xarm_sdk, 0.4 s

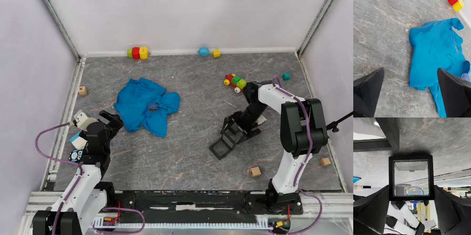R 241 -162 59, -29 37 -88, -80 -60 2, 69. L 289 320 99, 88 27 -38, 45 -73 52, 85. Camera -168 11 945, 50 4 -87, 1 -100 -4
right.set_servo_cartesian([241.2, -161.8, 59.2, 179.0, 28.3, -54.0])
right.set_gripper_position(683)
left.set_servo_cartesian([289.4, 320.4, 98.9, 126.4, -49.7, 77.5])
left.set_gripper_position(850)

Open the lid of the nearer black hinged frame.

right.set_servo_cartesian([243.6, -161.3, 60.9, 179.1, 29.6, -54.3])
right.set_gripper_position(562)
left.set_servo_cartesian([289.5, 320.4, 99.1, 126.4, -49.7, 77.5])
